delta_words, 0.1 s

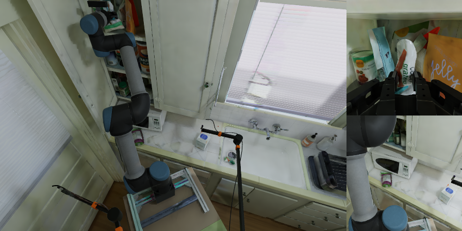R -368 354 1110, 8 14 99, 100 0 -8, 23. Camera 1433, 0 75 66, 100 0 0

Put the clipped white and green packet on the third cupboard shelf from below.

R right 1 away 13 tipaway 0 close 23
